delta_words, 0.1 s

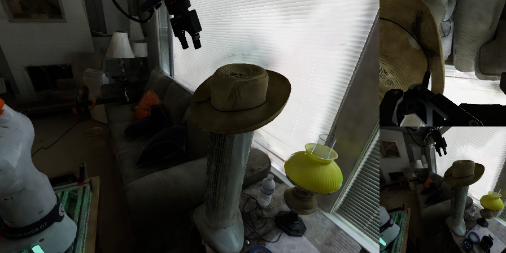R 9 69 677, 34 94 5, -44 11 89, 88. Camera 856, 1 47 88, 100 -2 0

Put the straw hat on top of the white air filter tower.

R down 2 tipnear 1 tipleft 1 close 1
